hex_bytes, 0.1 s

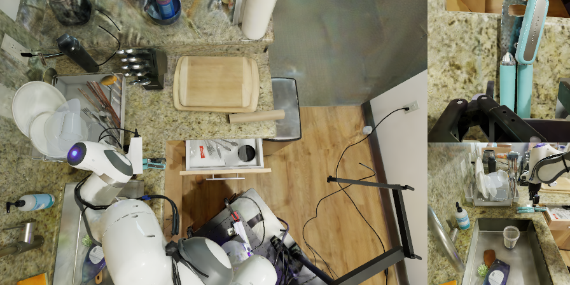R -338 885 98, 14 99 2, 8 1 -100, 74. Camera 1123, 0 98 22, 100 0 0

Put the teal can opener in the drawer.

8008008008008008002A9
